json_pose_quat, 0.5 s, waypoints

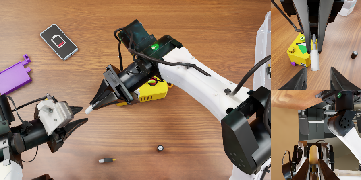R 215 117 201, -50 80 -34, -85 -53 -1, 10. L 190 154 197, 45 -79 -42, -86 -50 2, 26. Camera 19 35 906, 31 -2 -95, -1 -100 1
{"right": {"position": [0.215, 0.117, 0.201], "rotation": [0.281, -0.717, 0.395, 0.501], "gripper": 0.010}, "left": {"position": [0.190, 0.154, 0.197], "rotation": [0.276, 0.734, -0.414, 0.461], "gripper": 0.026}}

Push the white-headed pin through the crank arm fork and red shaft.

{"right": {"gripper": 0.000}, "left": {"position": [0.200, 0.144, 0.189], "rotation": [0.276, 0.742, -0.408, 0.456], "gripper": 0.025}}
